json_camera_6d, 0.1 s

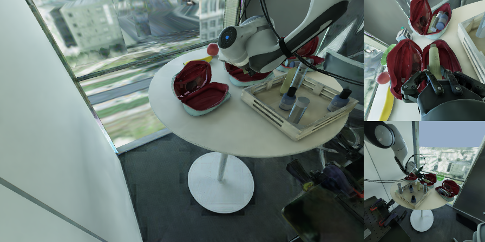R 333 -261 853, 55 2 83, 38 88 -27, 38. Camera 500, -8 -71 -70
{"arm": {"position": [0.333, -0.261, 0.853], "rotation": [0.744, -0.466, -0.478, 0.379, 0.884, -0.272], "gripper": 0.038}}

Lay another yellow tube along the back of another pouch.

{"arm": {"position": [0.330, -0.257, 0.867], "rotation": [0.745, -0.469, -0.475, 0.381, 0.883, -0.275], "gripper": 0.000}}
